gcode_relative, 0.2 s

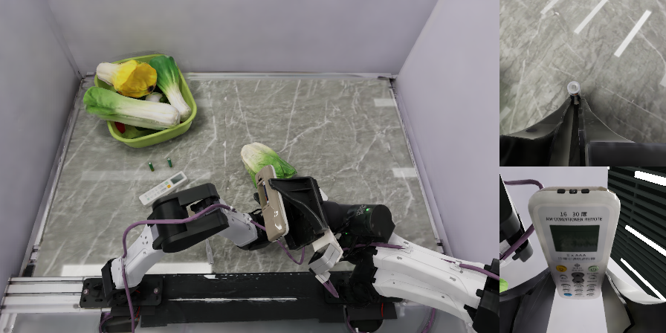R 87 -42 397, -15 86 49, 9 -48 87, 49. L 225 -194 21, 57 -75 -34, -80 -59 -5, 9. Camera -186 11 961, 51 -3 -86, -2 -100 3

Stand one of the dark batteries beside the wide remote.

T1 G91 G1 X0.0 Y0.0 Z0.0 A0.0 B0.0 C0.0 S6.0
T2 G91 G1 X-0.6 Y0.0 Z-0.2 A0.0 B0.0 C0.0 S2.1
